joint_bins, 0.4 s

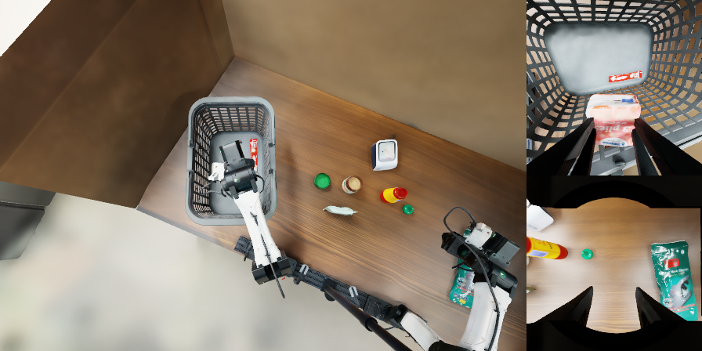R joints -9 81 69 -54 -3 -5, 329 -297 190, 41 -2 -91, -6 -100 0, 62. L joints 44 90 96 -83 4 -67, 238 457 263, 24 12 -96, 91 32 27, 43. Camera 92 328 1199, 17 7 -98, 41 -91 0

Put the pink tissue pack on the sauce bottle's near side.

128 128 128 128 128 128 154 92 115 152 108 124 118 0
